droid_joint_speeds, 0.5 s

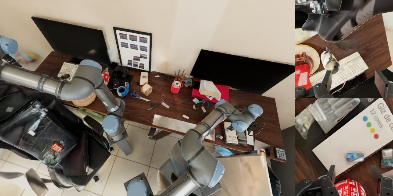R joints -77 -143 -47 -79 90 81, 840 -163 95, 2 0 -100, -93 -36 -2, 56. L joints 55 -100 -56 -99 76 -63, -374 731 528, -5 35 -93, -42 84 34, 67. Camera 77 -209 1194, 22 45 -86, 90 -45 0

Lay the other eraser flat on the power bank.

[0.00, 0.00, -0.03, 0.05, 0.00, -0.03, 0.41, 0.00, 0.00, 0.00, 0.00, 0.00, 0.00, 0.24]
